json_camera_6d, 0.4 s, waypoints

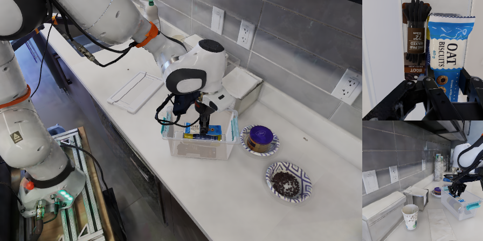R 82 32 851, 1 67 74, 9 -74 66, 35. Camera 758, 0 -66 -75
{"arm": {"position": [0.082, 0.032, 0.851], "rotation": [-0.996, -0.060, 0.065, 0.088, -0.742, 0.665], "gripper": 0.035}}

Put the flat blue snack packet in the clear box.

{"arm": {"position": [0.087, 0.042, 0.867], "rotation": [-0.997, -0.058, 0.048, 0.075, -0.752, 0.655], "gripper": 0.035}}
